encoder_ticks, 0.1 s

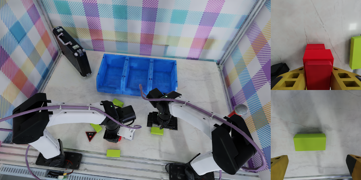R joints 40 86 56 -60 2 41, 190 -156 75, 1 -4 -100, -3 -100 4, 86. L joints -61 94 57 -52 0 33, 131 65 49, 0 -1 -100, -100 7 0, 31. Camera -128 -44 833, 57 4 -82, 10 -99 2
2501,3028,2681,1366,2075,2520,86,1352,3114,2693,1459,2046,2421,31

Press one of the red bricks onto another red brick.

2512,3046,2685,1387,2053,2535,87,1362,3093,2673,1482,2043,2431,24
